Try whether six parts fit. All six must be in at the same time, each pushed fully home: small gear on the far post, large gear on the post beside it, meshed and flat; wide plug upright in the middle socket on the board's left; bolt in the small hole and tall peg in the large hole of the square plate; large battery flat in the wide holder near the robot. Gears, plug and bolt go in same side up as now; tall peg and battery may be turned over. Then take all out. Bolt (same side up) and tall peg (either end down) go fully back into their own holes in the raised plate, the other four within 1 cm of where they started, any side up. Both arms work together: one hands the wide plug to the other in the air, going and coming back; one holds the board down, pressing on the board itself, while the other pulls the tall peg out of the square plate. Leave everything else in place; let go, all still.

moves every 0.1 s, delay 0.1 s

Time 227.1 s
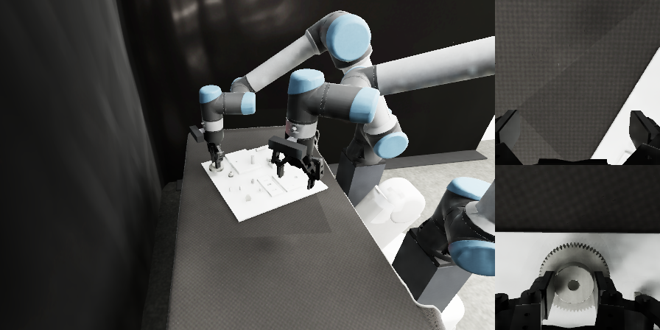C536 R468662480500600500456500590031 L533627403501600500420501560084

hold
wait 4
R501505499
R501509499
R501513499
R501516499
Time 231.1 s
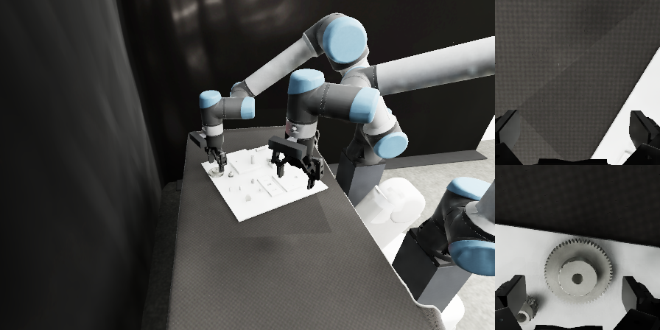C536 R468666479501600500441501581076 L533627403501600500420501560084

R498486500500466501500
R498486500500465501500
R498488500500474501500
R498490500500482500500
R498493500500490500500
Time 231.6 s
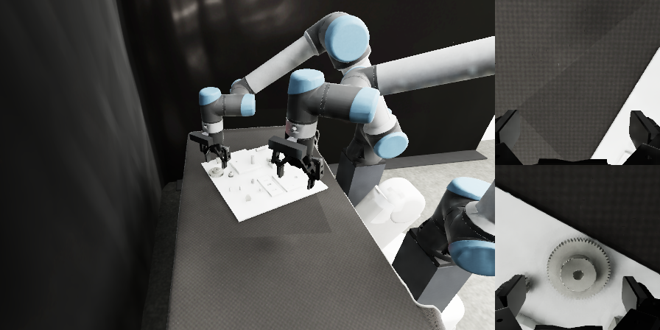C536 R468663479501600500418501557076 L533627403501600500420501560084

R498494500500495500500
R498495500
R498495500
R499496500
R499497500
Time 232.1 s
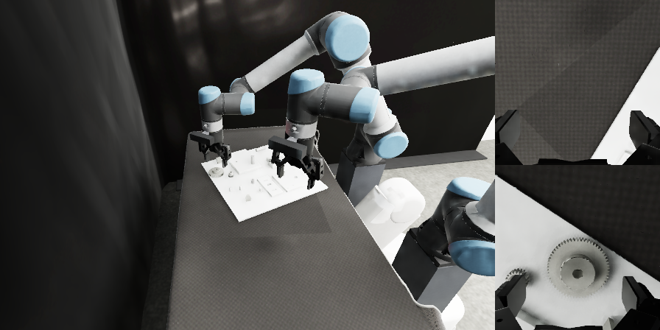C536 R468662479501600500414501552076 L533627403501600500420501560084

R499498500
hold
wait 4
R503501501500499500500
R508499504500496500500
R517497508500491500500
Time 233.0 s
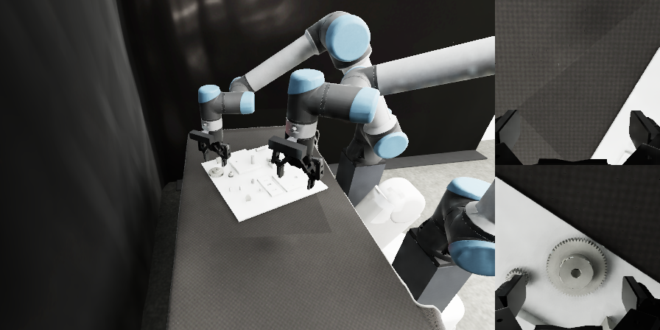C536 R467661479501600500414501551076 L533627403501600500420501560084

R528495513500486500500
R540494518500480500500
R551493521500475500500
R562493524500470500500
R571494525500467500500
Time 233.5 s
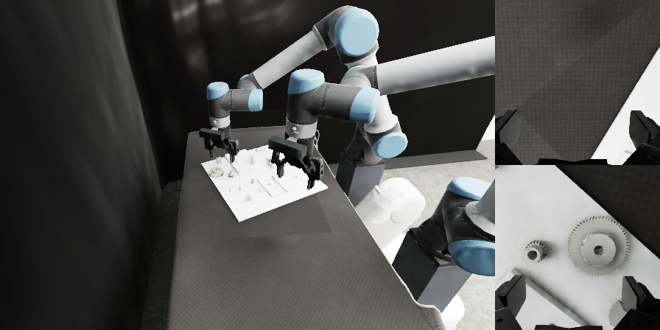C536 R476660483501600500407501537076 L533627403501600500420501560084

R579495526500464500500
R584498525500462500500
R587500523500462500500
R588503520500462500500
R587506517500463500500
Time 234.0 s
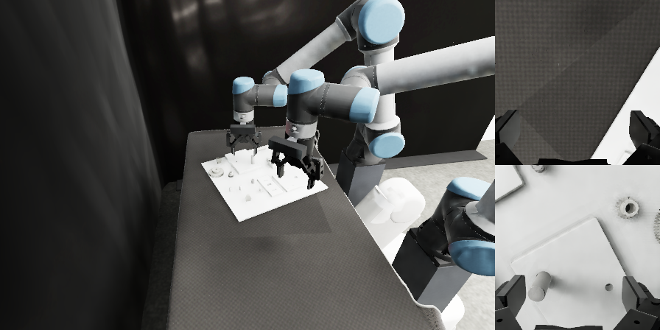C536 R499658490500600500400500501076 L533627403501600500420501560084

R583508514500465500500
R577510511500468500500
R567510509500472500500
R555510506500477500500
R541508505500483499500
